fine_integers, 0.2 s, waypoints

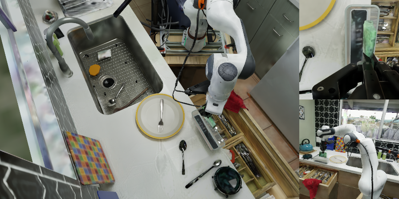R 709 -47 402, 7 4 -100, -43 90 0, 6. Camera 1115 -334 1382, -45 0 -89, -1 100 0
70925,-4666,40183,-6675,29856,357,586

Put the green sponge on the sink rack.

70762,-4552,40352,-6644,29836,387,12
